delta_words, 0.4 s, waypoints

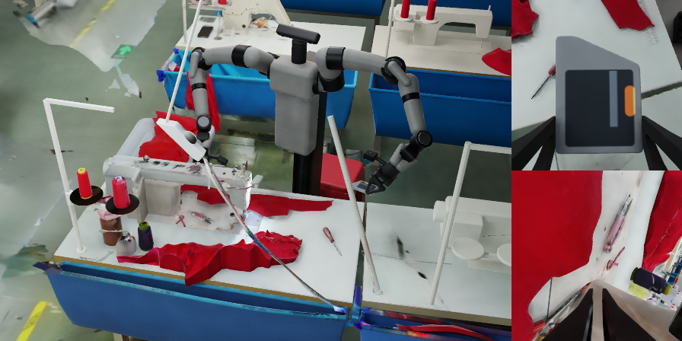R -226 1522 2052, -5 63 -78, 7 -77 -63, 8. L 424 1406 1854, -54 83 13, 47 16 87, 68. Camera 1600, 0 58 81, 100 0 0

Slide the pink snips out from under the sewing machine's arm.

R left 32 down 31 near 32 tipnear 2 cw 5 tipright 4 open 1 L right 0 tipaway 0 close 41
